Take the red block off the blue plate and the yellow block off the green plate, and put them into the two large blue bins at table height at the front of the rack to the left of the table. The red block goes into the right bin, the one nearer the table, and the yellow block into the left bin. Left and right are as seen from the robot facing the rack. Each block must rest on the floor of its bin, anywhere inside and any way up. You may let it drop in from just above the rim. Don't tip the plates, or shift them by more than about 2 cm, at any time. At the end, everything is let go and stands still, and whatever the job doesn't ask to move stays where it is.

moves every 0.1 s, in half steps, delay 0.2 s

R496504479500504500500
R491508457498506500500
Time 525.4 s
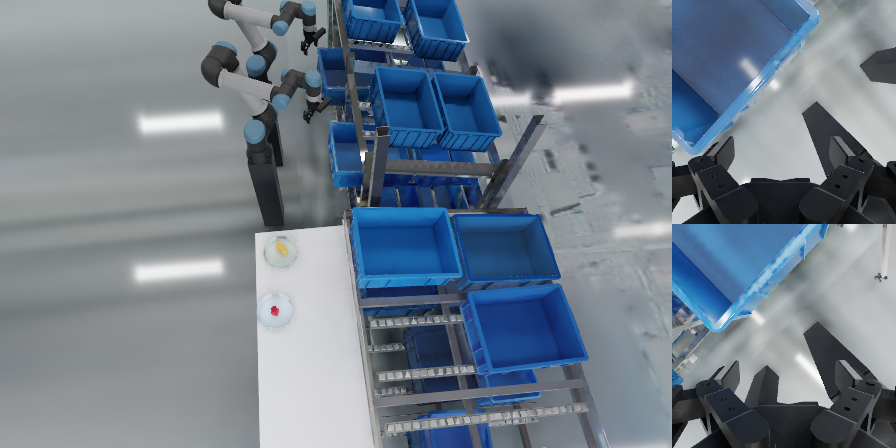C562 R471986662499600502438501421085 L464989790501600501439501421085

R484512424498510502500
R482516407496512502500
R477522383496518502500
R472526370494520501500
R468526356496520502500
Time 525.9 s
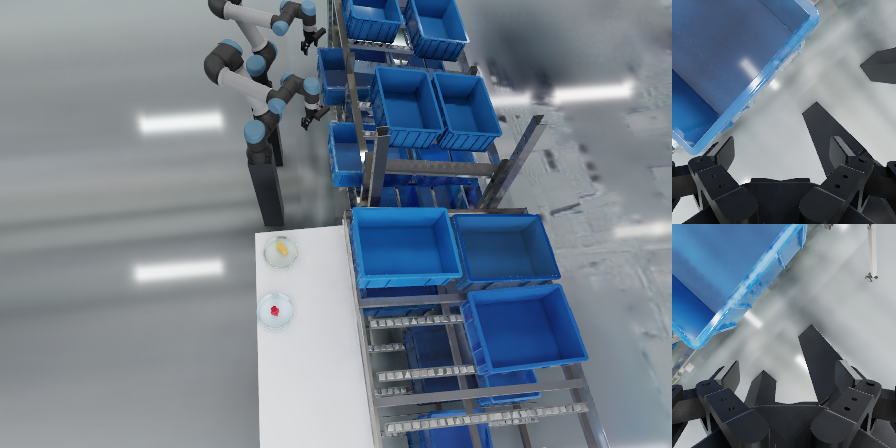C562 R469988646498600500432499426085 L464989790501600501439501421085

R468526354496520502500
R468528350496520502494
R468530352494522501494
R468530352494522501494
R468530354496522502500
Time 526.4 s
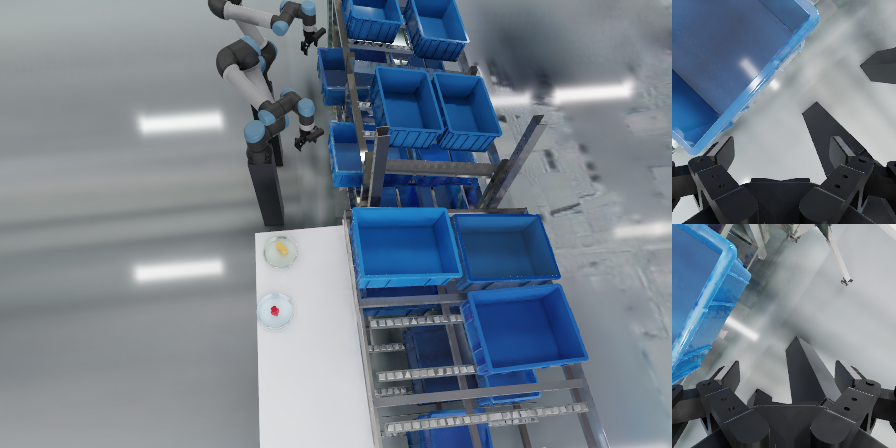C562 R462993613498600495421495438079 L464989790501600501439501421085

R470530352496522502500
R468530352496522500500
R468528352494522499500
R468528352496520500500
R470528350494520499500
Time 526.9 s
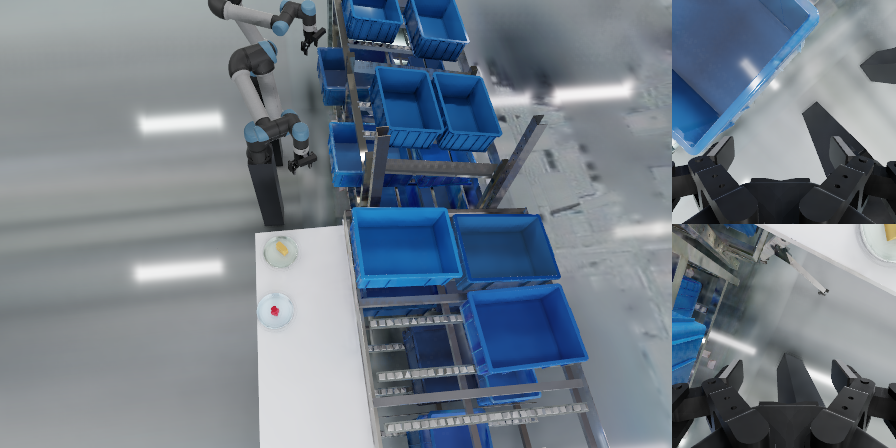C562 R455999580497600491412493453079 L464989790501600501439501421085

R470528350496520500500
R468528352494522499500
R468528352496522500500
R468528352494522499495
R470528352494522499495
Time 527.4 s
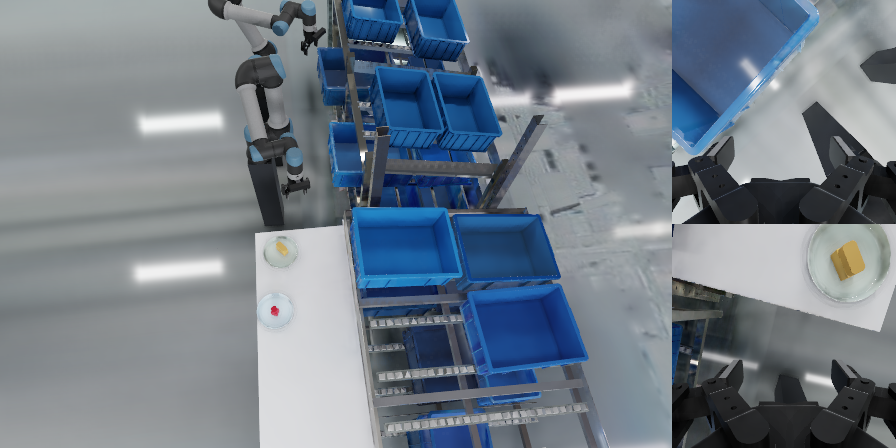C562 R449999546496599487405492468079 L464989790501600501439501421085

R470528352494522499495
R468530352496522498500
R468530352496522498500
R468530352494522497500
R468530352494522497500
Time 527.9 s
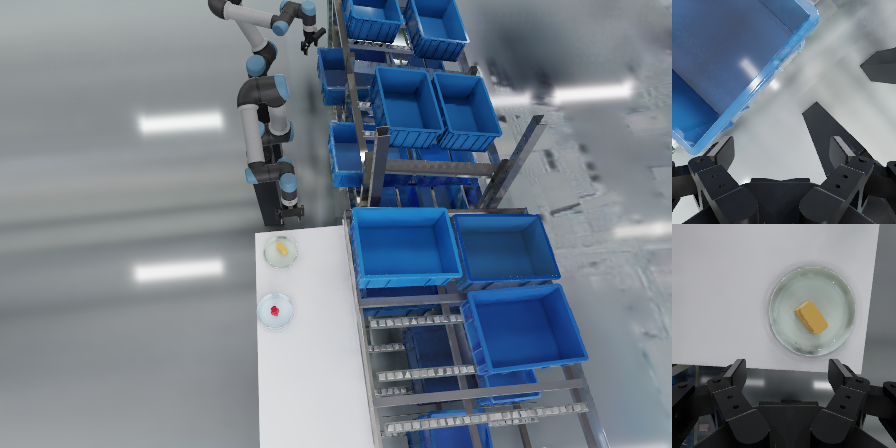C562 R443999513495599483401492485073 L464989790501600501439501421085

R468530352494520497500
R468532352494520497500
R468532352494520497500
R468534354496522498500
R468536354496522496500
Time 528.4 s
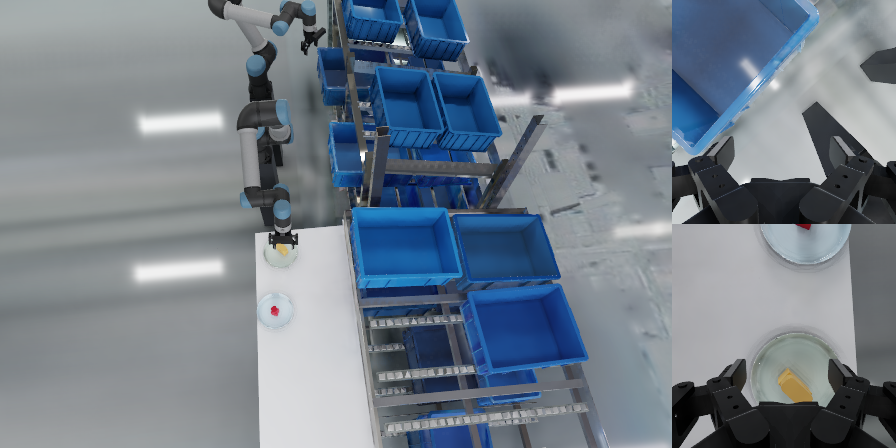C562 R437999479494597479400494501073 L464989790501600501439501421085

R468542356496522496500
R466546355494520495500
R469554362496520498500
R471558366496518498500
R474562386496516498500
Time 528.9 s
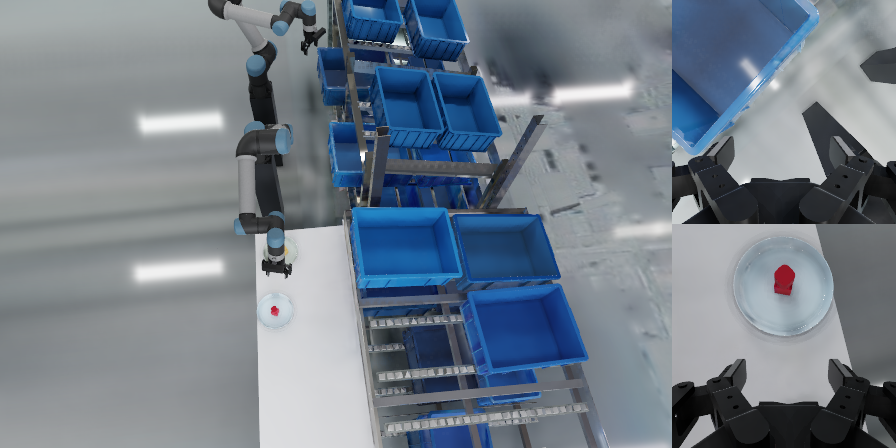C562 R430999446494597475401498517073 L464989790501600501439501421085

R474562405498512498500
R481562438500508498500
R487560456
R492542483
R495524493
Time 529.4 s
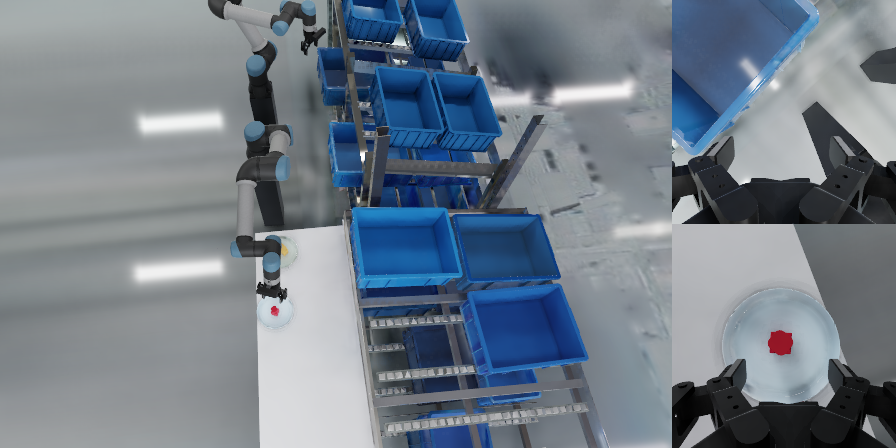C562 R426999426493596473403500525073 L464989790501600501439501421085

R496510502
R496508502
R496508502
R498510504
R498508502
R500506502
hold
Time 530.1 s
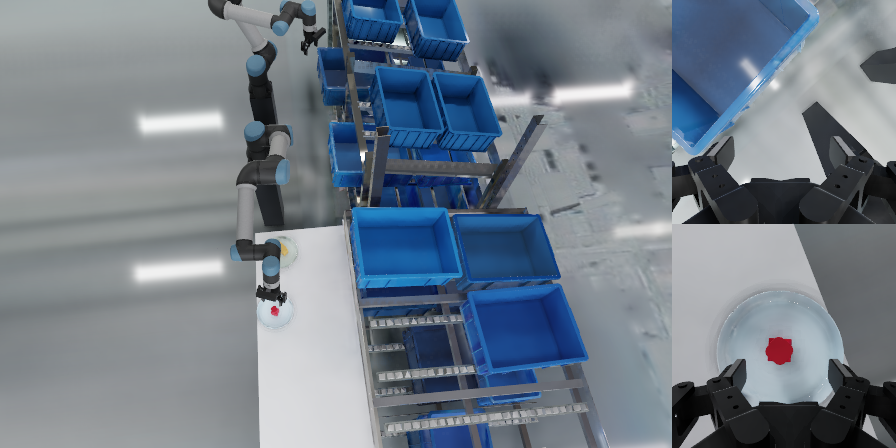C562 R425999425493596474403500525073 L464989790501600501439501421085

hold
hold
hold
R504516496502504498500
R507534491504506498500
R509558487506508497500
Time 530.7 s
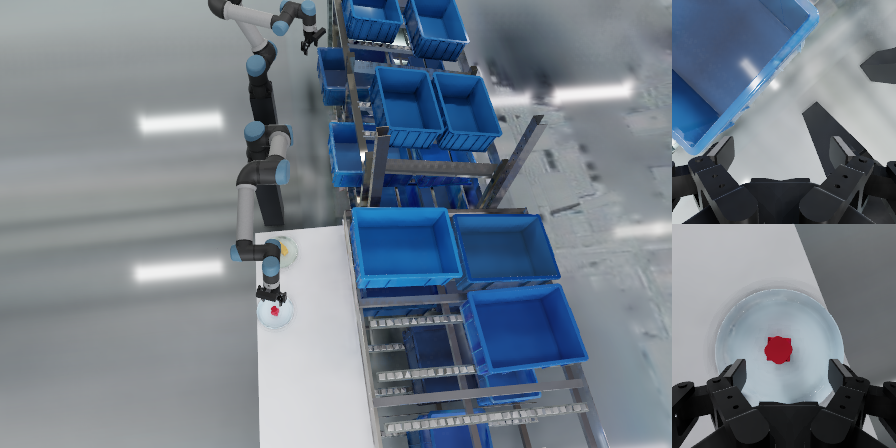C562 R425999425493596474403500526073 L464989790501600501439501421085

R510572485508506497500
R508576485506506497500
R506572485504504498500
R503554490502502500486
R501542492502500500486
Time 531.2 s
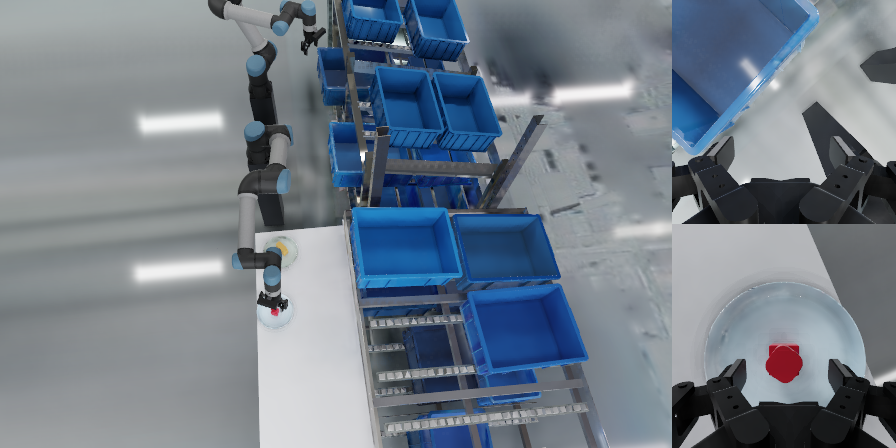C562 R426999422494598479405500531073 L464989790501600501439501421085

R502520496502500500460
R502508498500500500460
R502500500500500500460
R502500500500500500460
R502496498500500500470
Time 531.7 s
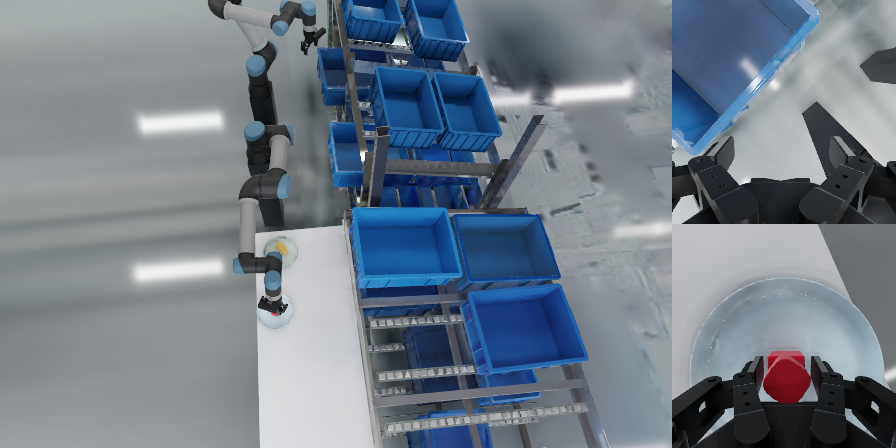C562 R426999421494598480405500531029 L464989790501600501439501421085

R502498500500500500471
R502500500500500500471
hold
hold
R502480504
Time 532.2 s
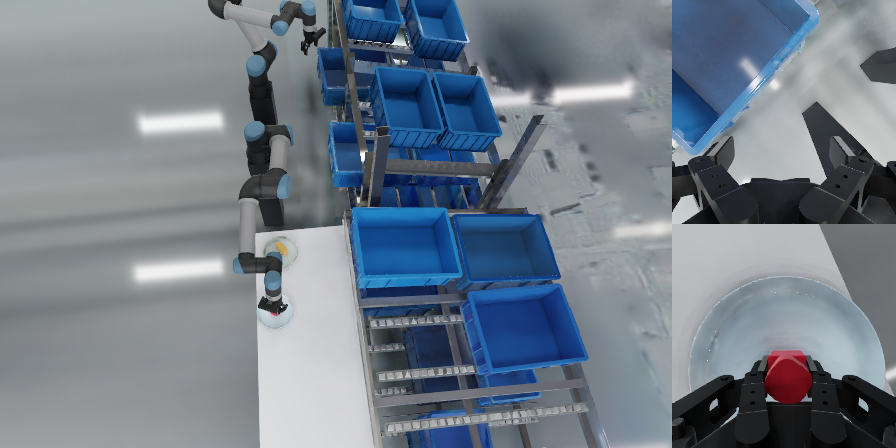C562 R427999420494598480405500531029 L464989790501600501439501421085

R503460508
R510428523500496500490
R514412536500494500490
R523396565502488500490
R529392584502484498490
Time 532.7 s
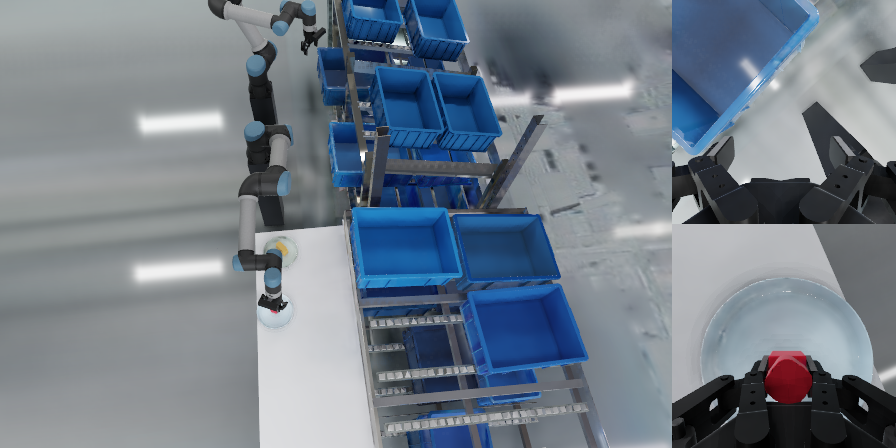C562 R428999424494598481404500530029 L464989790501600501439501421085

R538398611504478498490
R541406621502476496490
R544420632504474496490
R546428634502474496490
R547440638504472496490
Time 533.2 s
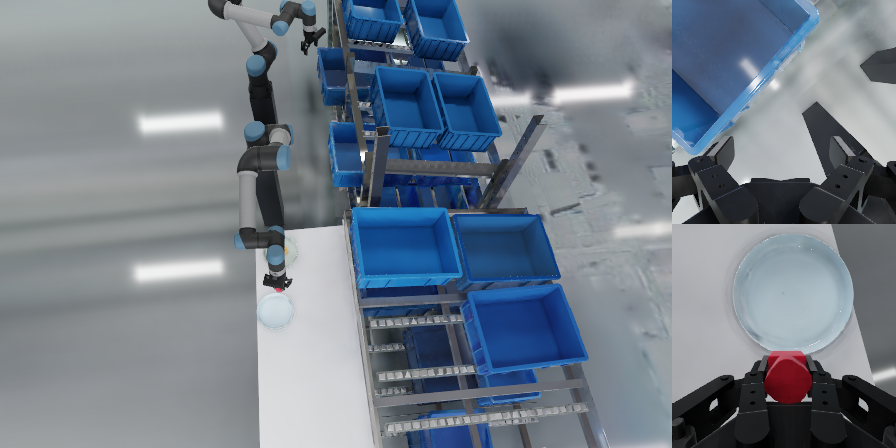C562 R435999448498599484401501515029 L464989790501600501439501421085

R549448642502472496490
R548454644502470496490
R548460644502472496490
R548464644502470496490
R548466646503470494490
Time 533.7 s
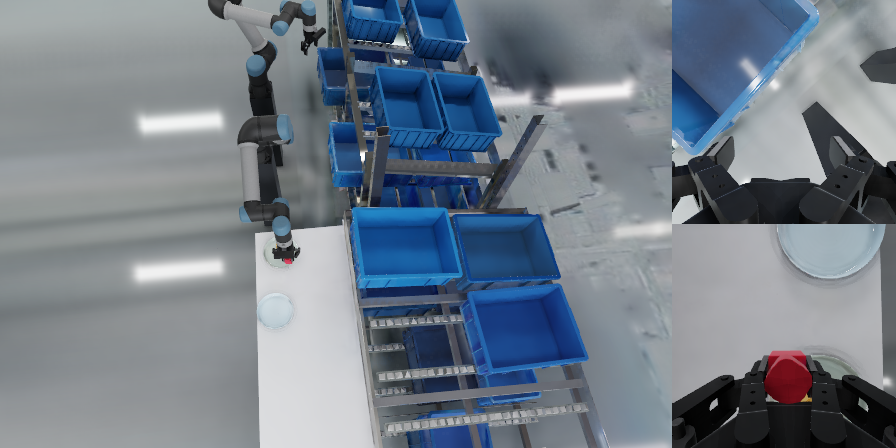C562 R446999480504599487400503493029 L464989790501600501439501421085

R548468646503468494490
R548468646503470492490
R548470646501468492490
R548472648499468492490
R548474648499466490490
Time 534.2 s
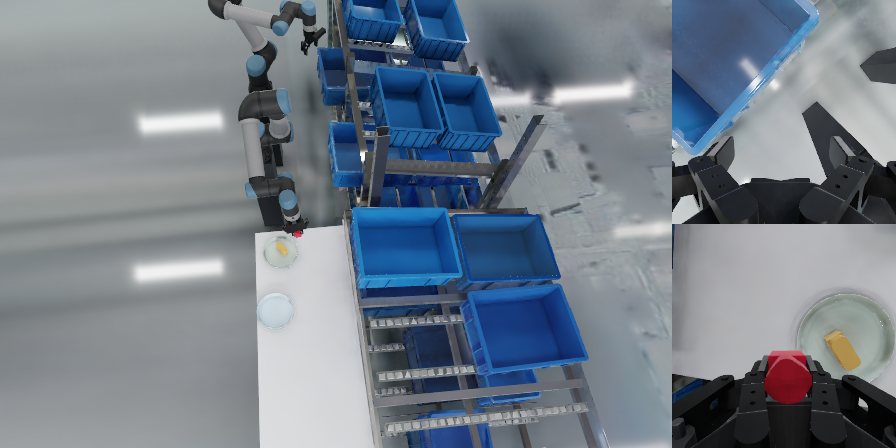C562 R456999513511599492405508470029 L464989790501600501439501421085

R548474648499466490490
R548474648499466488490
R548476648497464488490
R546478648498464486490
R546478650496462483490
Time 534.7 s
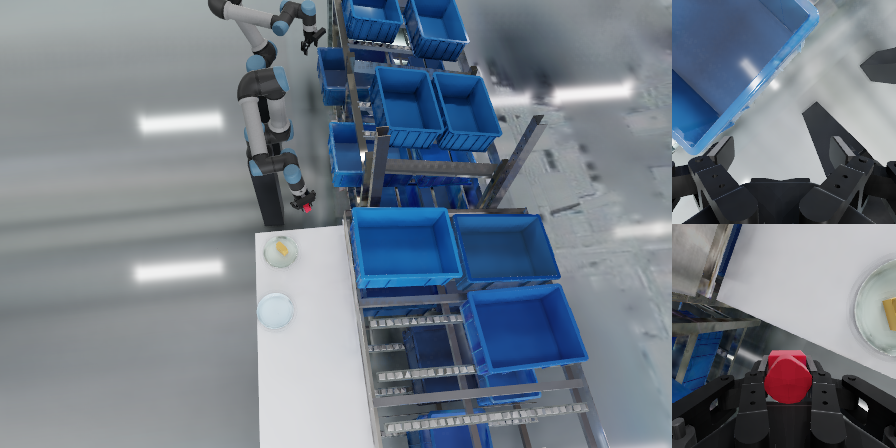C562 R467999546521598496417515447029 L464989790501600501439501421085

R546480650494462483490
R546480650492460481490
R546482650490460479490
R546482650490458477490
R548490650489458475490
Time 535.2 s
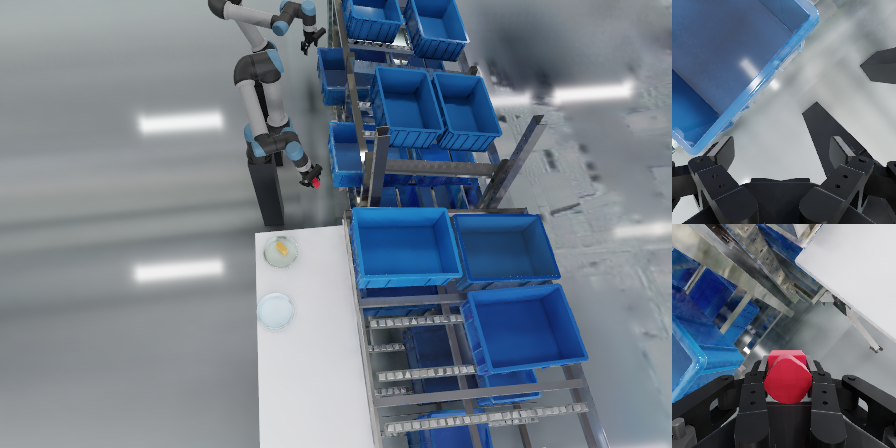C562 R477999579534594500439522424029 L464989790501600501439501421085

R548494648487458474490
R554506647485460474490
R561512644483462476490
R572530635484466478490
R578542627486470478490
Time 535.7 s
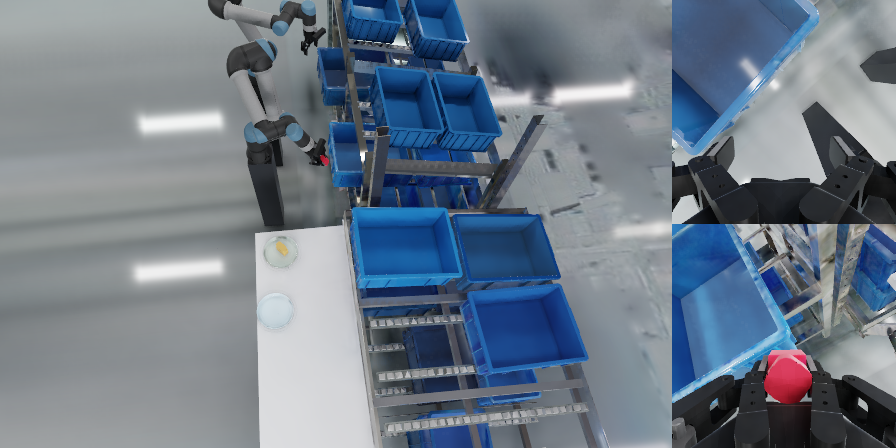C562 R488999612551586505470523407029 L464989790501600501439501421085

R585560608490478483490
R584570594491484487490
R575574567495490493490
R565570549496494496490
R549556530
